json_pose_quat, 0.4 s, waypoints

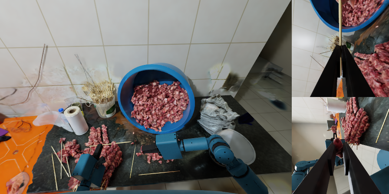R 353 -2 247, 8 93 -35, -3 -34 -94, 13. L 393 227 199, 100 -8 0, -3 -34 -94, 2. Base. Camera 60 0 798, 77 -1 -63, 0 -100 1
{"right": {"position": [0.353, -0.002, 0.247], "rotation": [0.571, -0.819, 0.036, -0.025], "gripper": 0.013}, "left": {"position": [0.393, 0.227, 0.199], "rotation": [0.382, -0.563, 0.430, -0.593], "gripper": 0.002}, "base": [0.000, 0.000, 0.000]}

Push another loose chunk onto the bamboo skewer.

{"right": {"position": [0.360, 0.018, 0.249], "gripper": 0.000}, "left": {"position": [0.392, 0.227, 0.198], "rotation": [0.382, -0.563, 0.431, -0.593], "gripper": 0.000}}
